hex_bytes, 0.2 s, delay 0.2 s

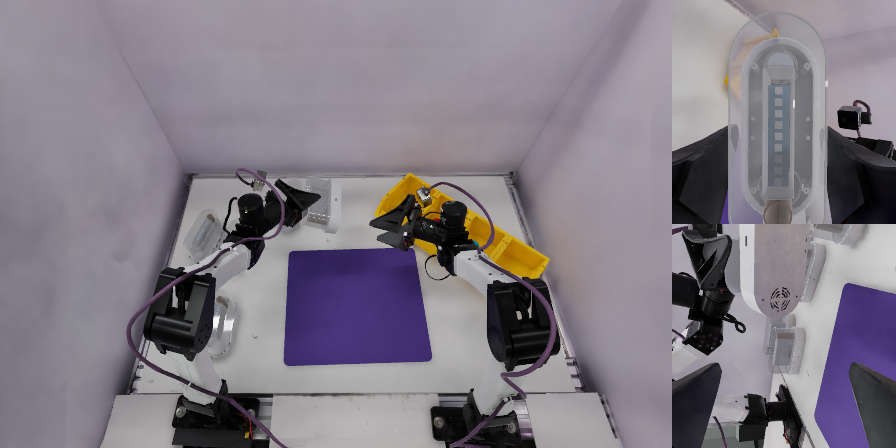R 104 797 503, -87 17 45, 27 95 15, 94. L -77 787 585, 62 17 77, 37 -93 -9, 61. Camera 989, -1 84 55, 100 1 0

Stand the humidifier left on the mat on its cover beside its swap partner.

7707D76D67407BC68500084281F88B8DD7BB990CA0
